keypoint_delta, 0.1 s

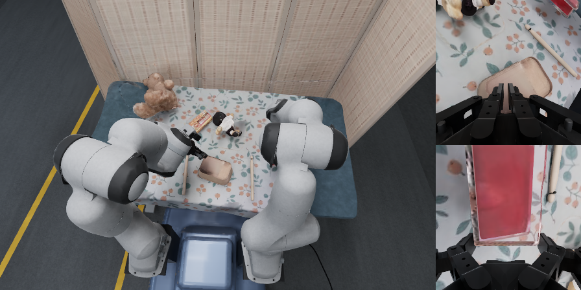R 315 1108 628, -25 97 0, -97 -25 0, 83. L -55 1067 533, 56 82 9, 58 -32 -75, 8. Camera 1196, 1 88 48, 100 -1 0

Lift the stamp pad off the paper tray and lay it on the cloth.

R526536511456489499534506505 L540507511508491502522484495
